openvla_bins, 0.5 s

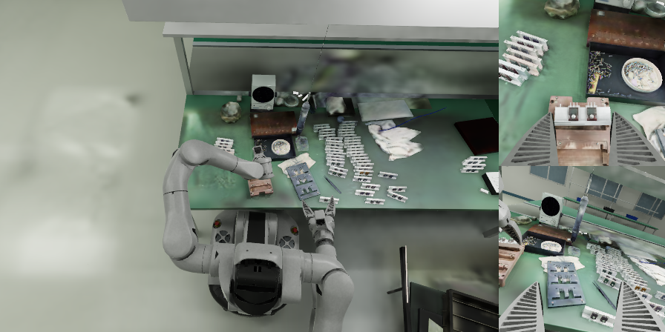R 307 153 1306, 8 -61 79, 96 -17 -22, 119. L 42 -3 1510, -5 -3 100, 98 -20 5, 90. Camera 1378, 2 -51 -86

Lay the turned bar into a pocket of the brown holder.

128 128 128 128 128 128 253 127 131 132 128 128 128 183
